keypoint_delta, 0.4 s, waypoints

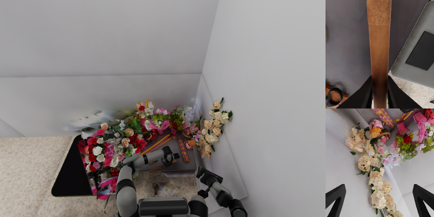R 254 855 278, -1 64 77, -87 -39 31, 89. L 28 1172 435, 0 100 0, 39 0 -92, 17. Camera 1228, 0 74 67, 100 0 0

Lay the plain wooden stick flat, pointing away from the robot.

R500500500496498501504502499 L502494504492500515508500485
